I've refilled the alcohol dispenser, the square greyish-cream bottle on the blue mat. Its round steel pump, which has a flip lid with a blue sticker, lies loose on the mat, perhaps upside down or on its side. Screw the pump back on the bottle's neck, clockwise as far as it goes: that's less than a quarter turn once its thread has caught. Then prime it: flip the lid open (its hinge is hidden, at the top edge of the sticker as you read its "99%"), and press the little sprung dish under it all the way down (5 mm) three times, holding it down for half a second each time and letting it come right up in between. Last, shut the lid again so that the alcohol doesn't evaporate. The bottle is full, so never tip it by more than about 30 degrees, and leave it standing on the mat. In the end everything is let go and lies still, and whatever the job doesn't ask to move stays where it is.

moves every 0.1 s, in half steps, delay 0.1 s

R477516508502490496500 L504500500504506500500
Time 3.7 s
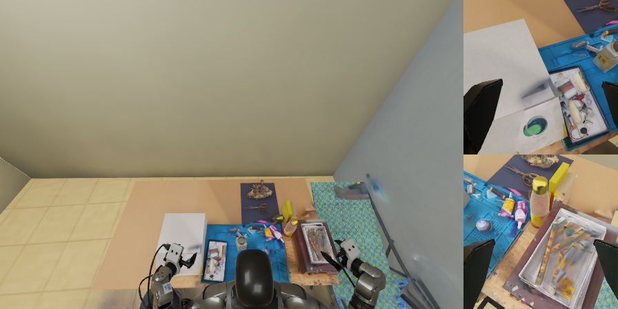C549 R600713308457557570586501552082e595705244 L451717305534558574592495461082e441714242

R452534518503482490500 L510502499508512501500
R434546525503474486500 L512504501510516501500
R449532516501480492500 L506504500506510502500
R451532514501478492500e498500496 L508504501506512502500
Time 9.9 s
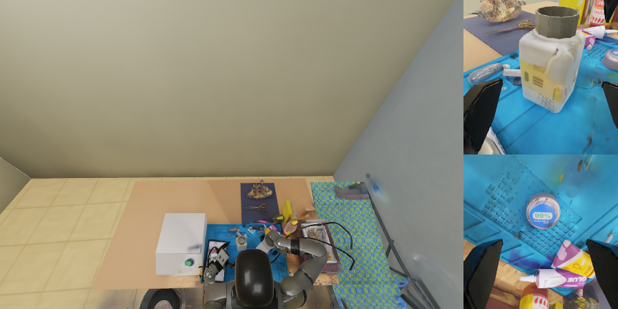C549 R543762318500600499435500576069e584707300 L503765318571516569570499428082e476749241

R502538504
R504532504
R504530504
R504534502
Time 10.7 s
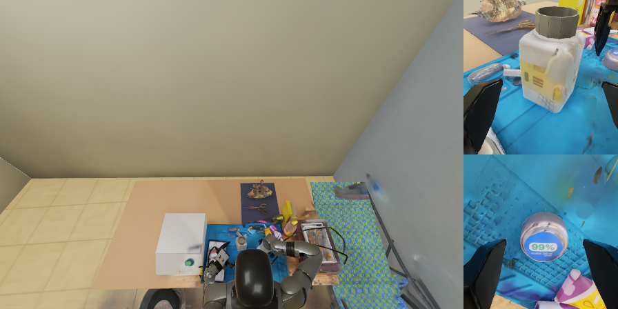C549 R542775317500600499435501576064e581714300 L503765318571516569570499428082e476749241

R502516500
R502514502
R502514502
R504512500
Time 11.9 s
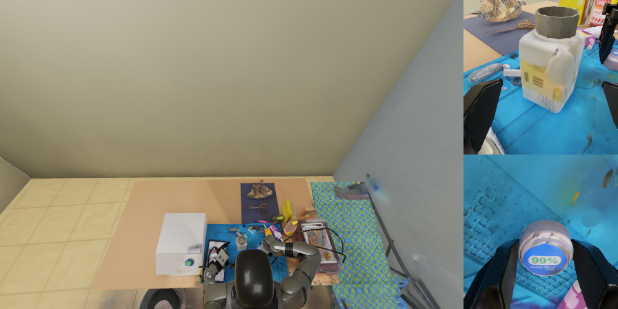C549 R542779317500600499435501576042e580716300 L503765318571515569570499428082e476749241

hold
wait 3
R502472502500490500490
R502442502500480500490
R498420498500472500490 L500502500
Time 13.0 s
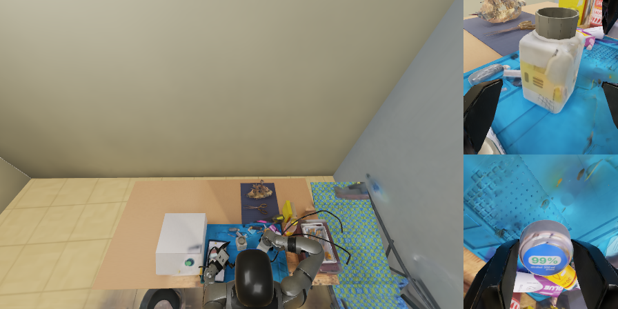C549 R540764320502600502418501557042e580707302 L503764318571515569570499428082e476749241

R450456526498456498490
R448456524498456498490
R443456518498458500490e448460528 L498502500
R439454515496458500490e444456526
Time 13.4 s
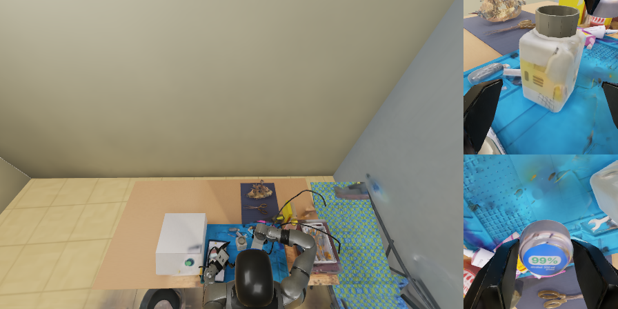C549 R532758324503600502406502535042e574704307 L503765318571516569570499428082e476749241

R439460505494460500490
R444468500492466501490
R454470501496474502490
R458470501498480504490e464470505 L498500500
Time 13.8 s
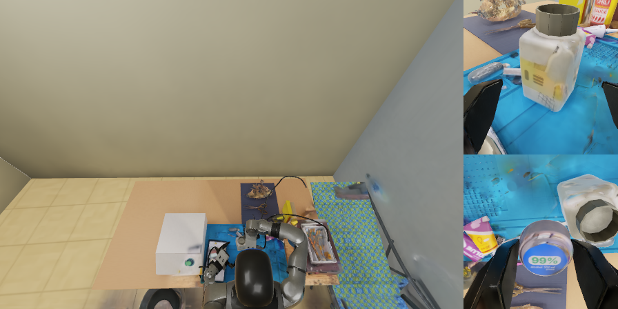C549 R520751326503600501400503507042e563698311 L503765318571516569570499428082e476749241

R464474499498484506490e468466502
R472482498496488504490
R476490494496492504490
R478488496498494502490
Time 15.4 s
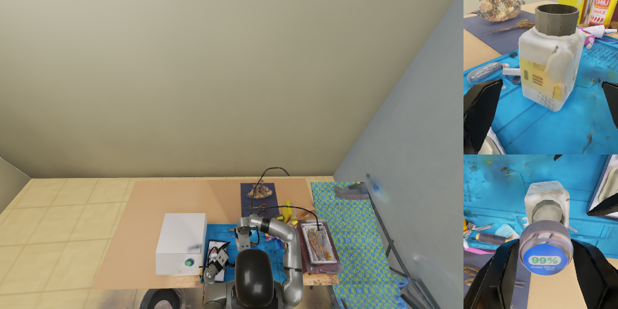C549 R510745325501600499401501489042e552689312 L503765318571515568569499428082e476749241

R498496502
hold
hold
hold
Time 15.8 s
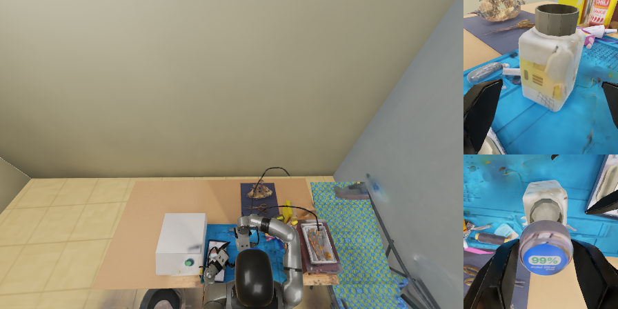C549 R510744325500600499401500489042e552689312 L503765318571515568569499428082e475749242

L513500515500504500500
L526500528500510500500
L524506522498510502500
L523512514496520504500
L523512514496526502500
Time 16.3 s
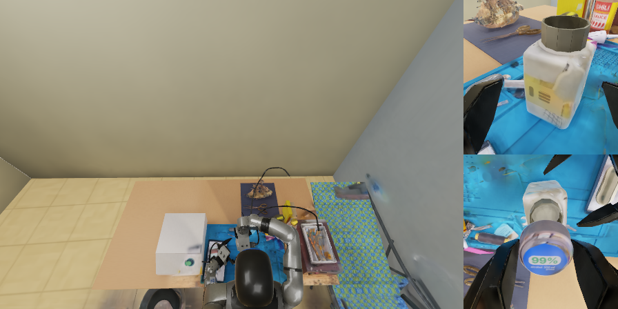C549 R510744325501600499401500489042e552688312 L505764322574514566566500425082e475751247

L519510513496524502500
L517510507496526498500
L518508505496528500500
L517506507498528498500
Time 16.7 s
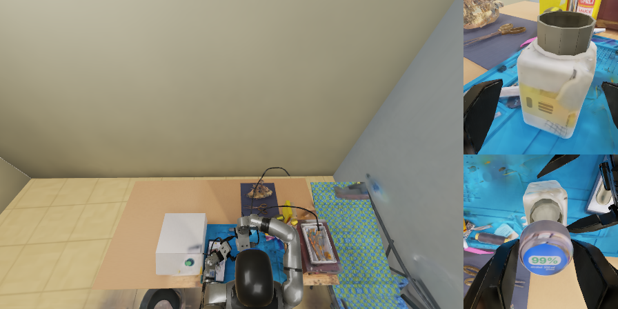C549 R510744325501600499401500489042e552688312 L508765324584516553553500415082e472752254

L512506503498518498500
L510504501498518498500
L512502501500524500500
L510500503500520500500
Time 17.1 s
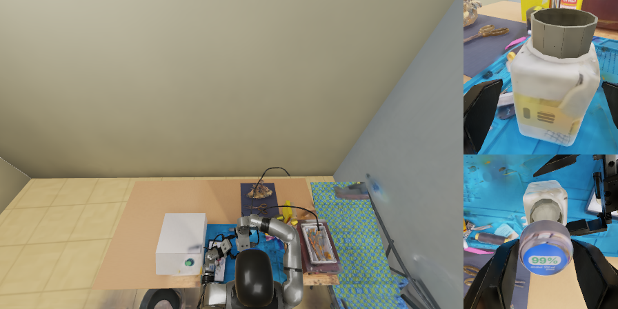C549 R510744325501600499401500489042e552688312 L511766325590516540541499409082e470753260

L508502501498516500500
L508502499498514500500
L506500502500510500500
hold
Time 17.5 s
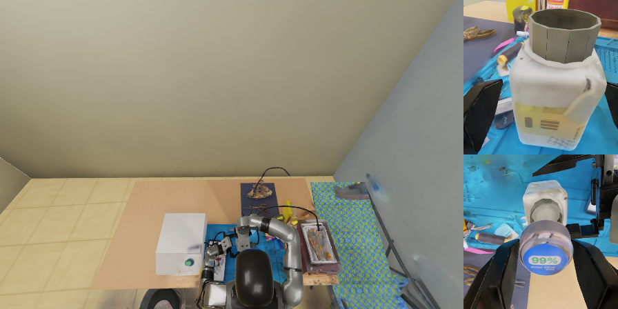C549 R510744325501600499401500489042e552688312 L512767325594516531532499405082e469752265

L500498502502500500460
L500496502502500500460
L500496502502500500460
L502498502500500500460
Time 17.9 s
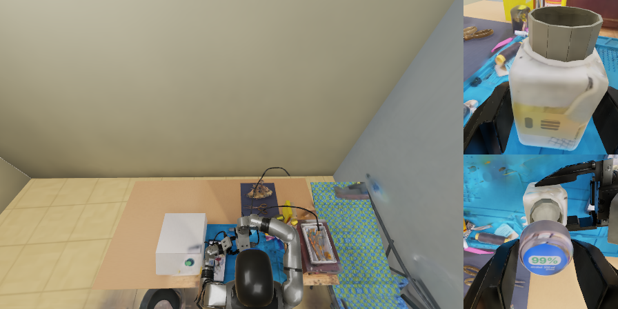C549 R510744325501600499401500489042e552688312 L512767325594516530531499405054e469752265

L500498502500500500460
L500498502502500500460
L502500500
L500504500
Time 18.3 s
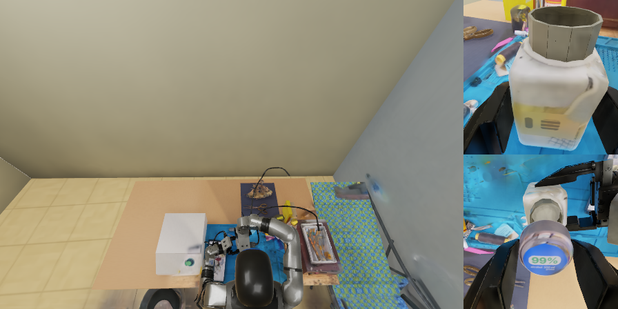C549 R510744325501600499401500489042e552688312 L512767325594516530531499405054e469752265

hold
L500504500
hold
hold
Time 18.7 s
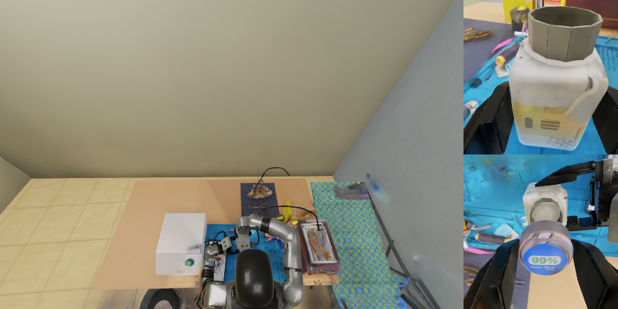C549 R510744325501600499401500489042e552688312 L512767325594516530530500405054e469752265

hold
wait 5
R496516494
R493534487
R495546492
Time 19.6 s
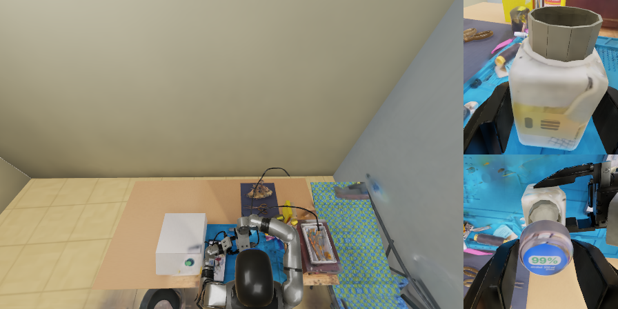C549 R509746324500600499401500489042e552689312 L512767325594516530530500405054e469752265

R500546496
R502532502
R502528502
R500526500
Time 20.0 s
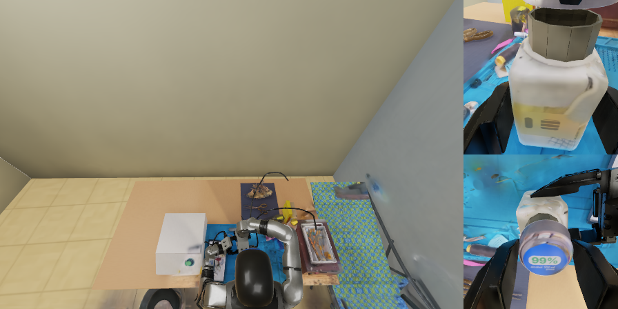C549 R509752323500600499401500489042e551692312 L512767325594516530530500405054e469752265

R500524502
R498522498
R498520498
R498518498
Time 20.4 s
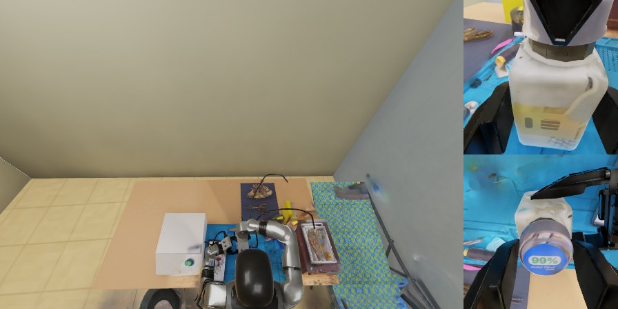C549 R509755324500600499401500490042e551694313 L512767325594516530530500405054e469752265

R498516498
R498516498
R498512498
R498508498
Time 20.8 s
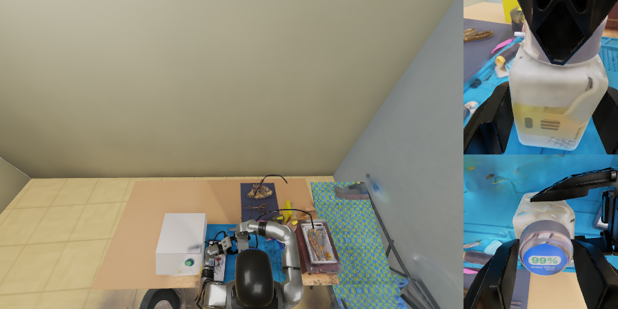C549 R509757324500600499401500490042e551695313 L512767325594516530530500405054e469752265

R498506498
R498506498500516500490
R498506498500532500490
R498506496500562500490
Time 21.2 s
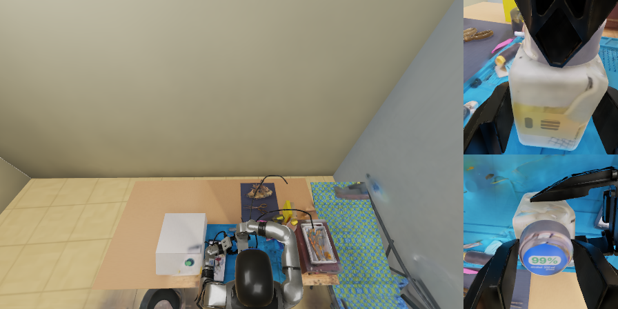C549 R509758324501600500400501493042e551695313 L512767325594516530530499405054e469752265

R498504496498584502490
R498506496498598502490e502520502
R498506496498600502490e496526502
R498504498498600502490
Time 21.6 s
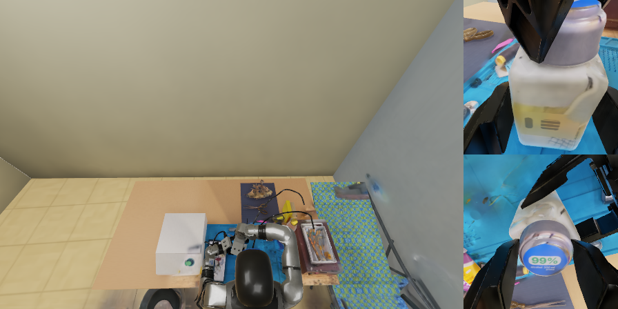C549 R509758324501600501408501540042e551696313 L512767325594516530530499405054e469752265

R498504498498600500490
R498504498498588502490
R498504498500576502490
R498504498500560502490
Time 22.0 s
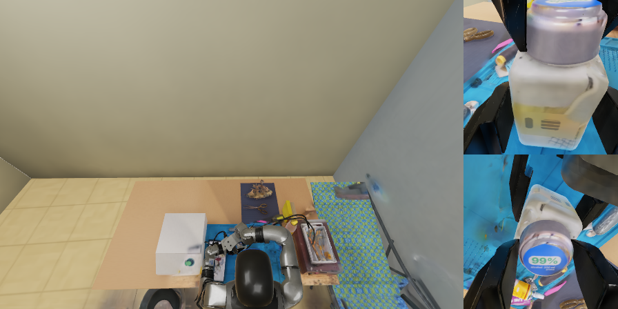C549 R509758325501600500444500583042e548699313 L512767325594516530530499405053e469752265

R498504498500552500490
R498504498498542500490
R498504498498536502490
R500504498498528502490
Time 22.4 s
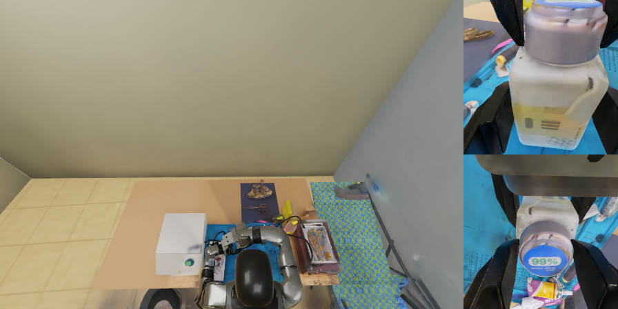C549 R509758325502600501470500595042e545702313 L512767325594516530530499405053e469752265

R500502498498522502490
R500502498498514500490
R500502498498508500490
hold
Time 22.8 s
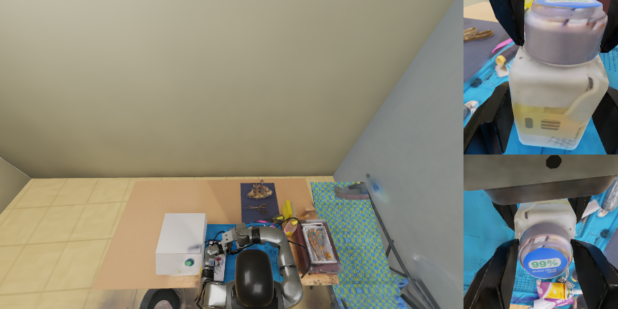C549 R508758325501600501480499598043e544703313 L512767325594516530530499405053e469752265

hold
R500502498
R500502498
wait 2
R502502498498502502514
R500502498498502502508
R500502496498502500505
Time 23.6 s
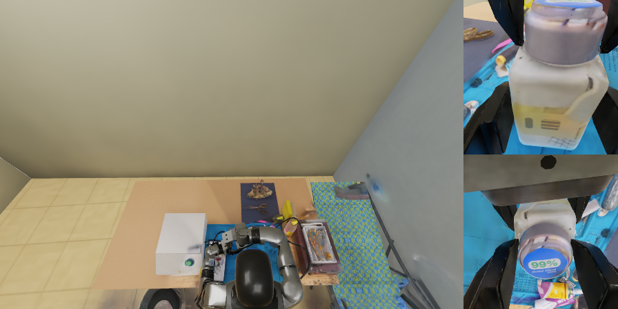C549 R508758325501600501481500598043e544703313 L512767325594516530530499405053e469752265

hold
hold
hold
R500480502493500516500
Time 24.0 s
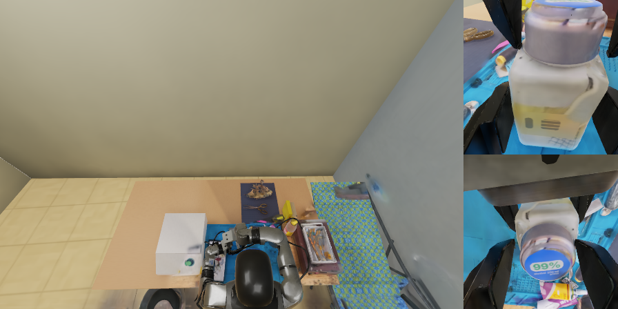C549 R509759325501600500482500598050e545704313 L512767325594516530530500405053e469752265

R502462502484500529500
R498458500477498536500
R492462493475494538500
R493478491492452531487
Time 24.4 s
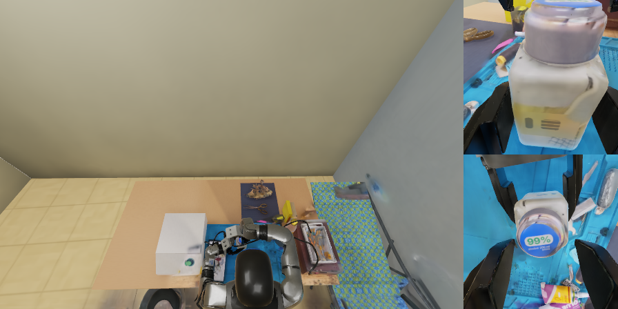C549 R510753326486599492484506599050e552702313 L512767325594516530530500405053e469752265

R492488493510410525487
R494500494515422513493
R498504496510460505500
R500502498504488500500
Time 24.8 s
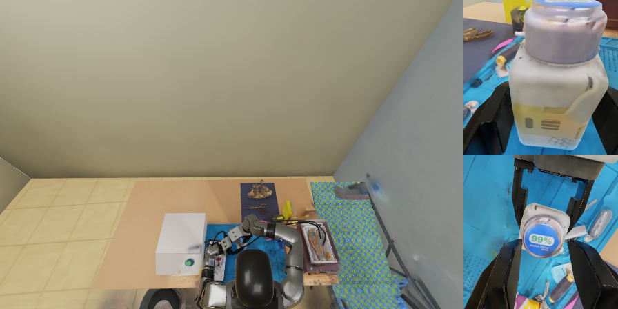C549 R508751325477596485450501586037e559701313 L512767325594516530530500405053e469752265

hold
R502502502
hold
hold
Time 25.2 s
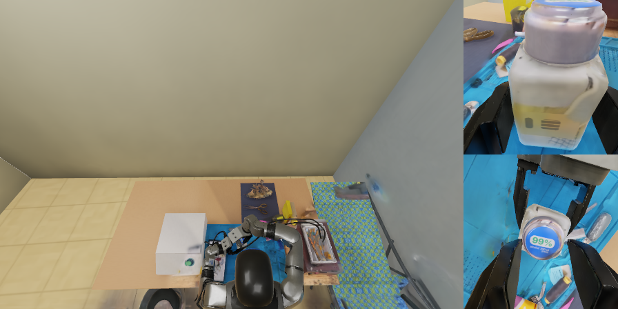C549 R508751325477596485447500585037e559701313 L512767325594516530530500405053e469752265

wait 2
R500506500
R500510498
R500516498
R500520498
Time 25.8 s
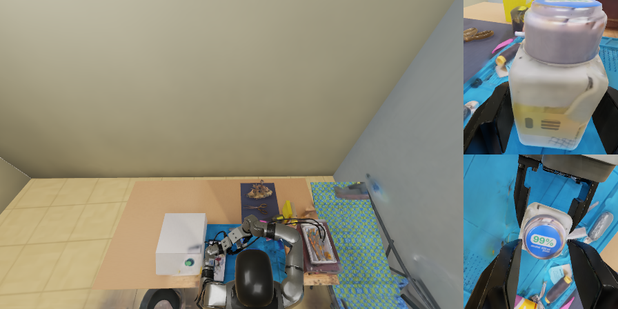C549 R509752325478596485447501585037e559701313 L512767325594516530530500405053e469752265

R498514498
R498508498
R500508496498500500494
R500506496498502500494
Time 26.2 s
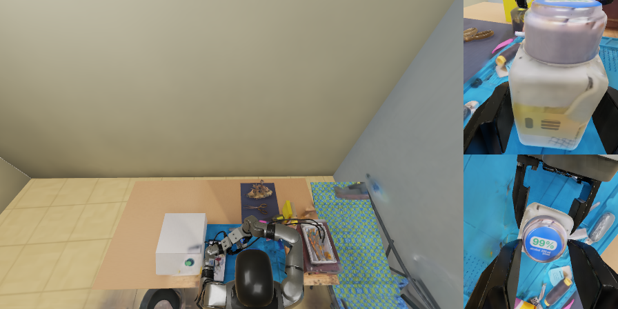C549 R509753325477596486446500584037e559702312 L512767325594516530531500405053e469752265

R500506496496502500488
R500506496498502500488
R500506498498502500488
R500506496498502500494
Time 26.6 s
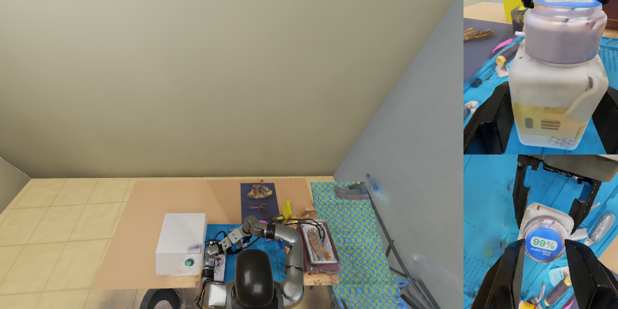C549 R509753325477596486446500584032e559702312 L512767325594516530531500405053e469752265

R500506498498502500494
R500506498498500500494
R500506498498502500504
R500502498507502486500
R500496498516502473500
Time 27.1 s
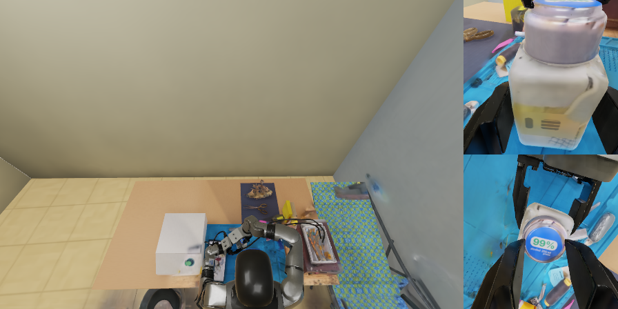C549 R509753325477596486446500584033e559702312 L512767325594516530531499405053e469752265

R502494498523502464500
R502494498523500462500
R502494500525500462500
R500494502525502462500
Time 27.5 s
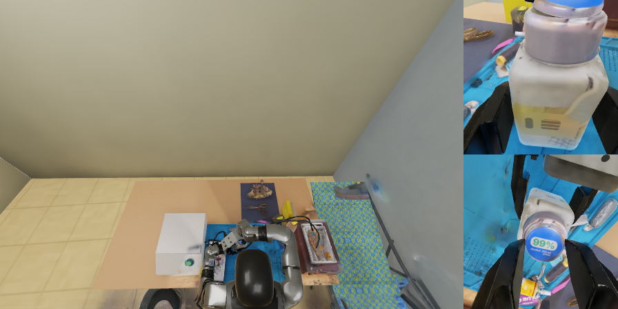C549 R509752324499600499446500584033e549697313 L512767325594516530531500405053e469752265

R500494502525502464500
R502492502525502464500
R502492502525502464500
R502492504525502462500
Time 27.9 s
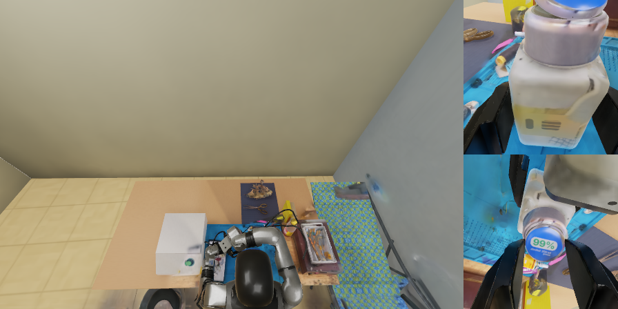C549 R508751324521597515445499584033e537694310 L512767325594516530530500405053e469752265

R502494506518504475500
R504494506509504489500
R505496508495504512514
R507498509484504525512
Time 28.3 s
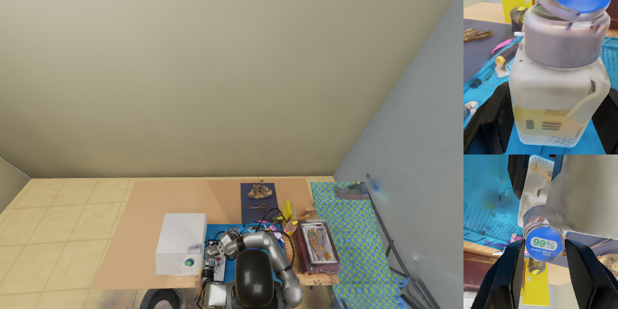C549 R508751324533592522445500583034e530693307 L512767325594516530530500405053e469752265

R515502509477502536500
R519502511475498538494
R523502514475496538494
R519500511475494538490
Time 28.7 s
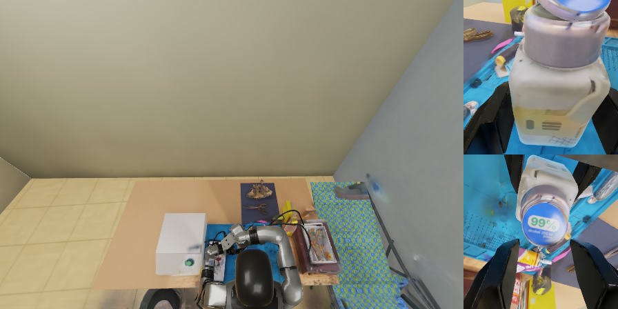C549 R513751327515598509449500586040e543694312 L512767325594516530530500405053e469752265

R508502507484494525488
R498504500491494513488
R490506497498496506488
R494506498500500504488
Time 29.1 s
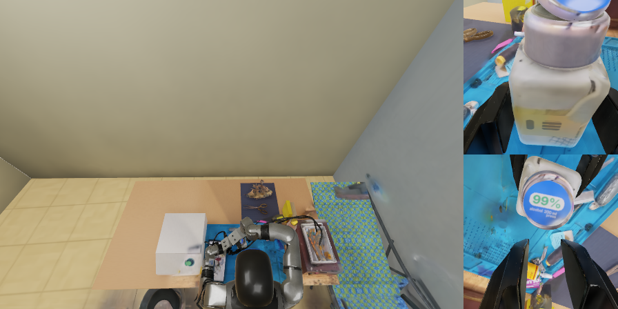C549 R515752328502600500447501585024e553696313 L512767325594516530530500405053e469752265

R490502495500500502488
R485498491500500502490
R485490491498500500493
R486482493500502502495
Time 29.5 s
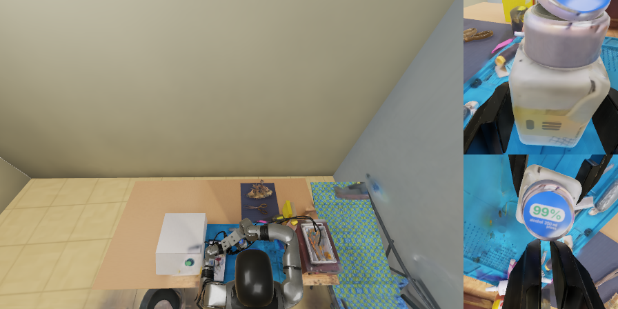C549 R514753327501600500446500584006e553697313 L512767325594516530530500405053e469752265

R485478491
R485476491
R483476489
R481478487
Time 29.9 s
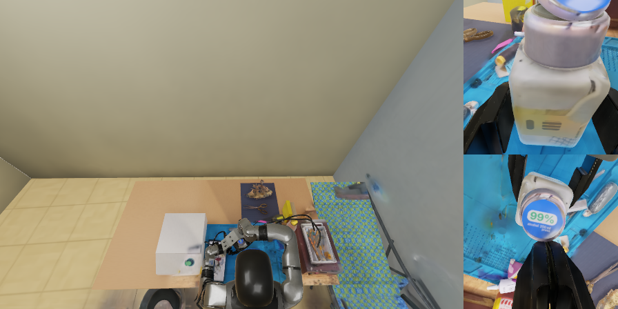C549 R512750327501600501447499585000e551695313 L512767325594516530530500405053e469752265

R481484487
R483488487
R487490491
R490492495
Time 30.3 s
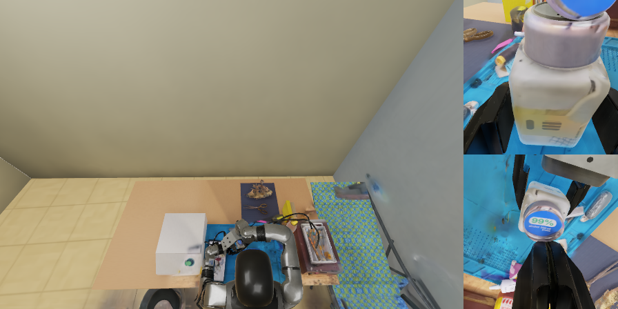C549 R509748325501600501446499584000e549694313 L512767325594516530530500405053e469752265

R490496495
R488498493
R486498493
R488496495
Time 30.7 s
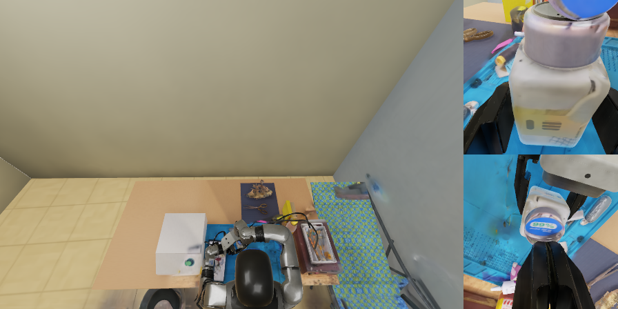C549 R507748323501600501446500584000e547694313 L512767325594516530530500405053e469752265

R492496497
R496496498
R496496500
R496496500
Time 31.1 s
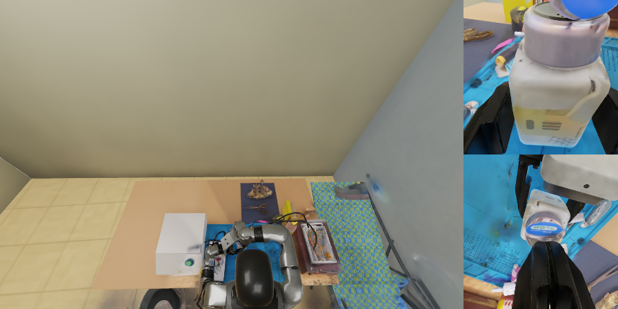C549 R506748323501600500446500584000e546694312 L512767325594516530530500405053e469752265

R496496500
hold
hold
hold
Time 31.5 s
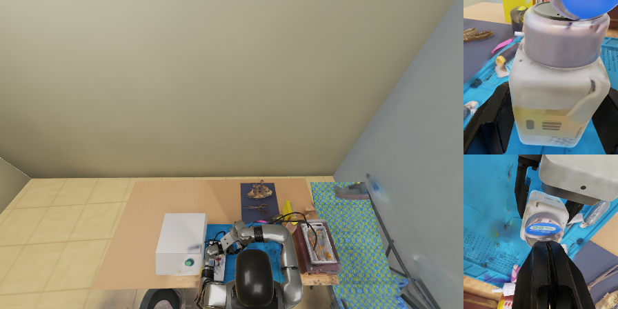C549 R506747323500600500447500585000e546694312 L512767325594516530530500405053e469752265

hold
R512510507
R525520514
R523530514
R515536509
R506532506
